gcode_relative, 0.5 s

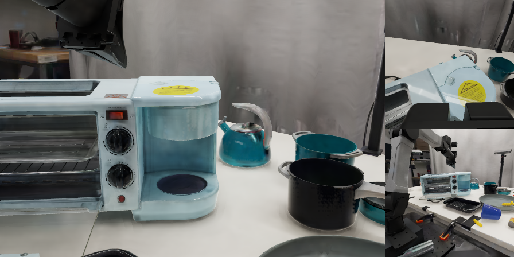R 546 157 259, 88 25 -39, 28 -96 0, 0. Camera 194 -268 329, 73 61 -29, 64 -77 0

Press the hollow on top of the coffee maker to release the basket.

G91 G1 X67.3 Y23.0 Z-5.0 A0.0 B-0.8 C0.1 S0.0
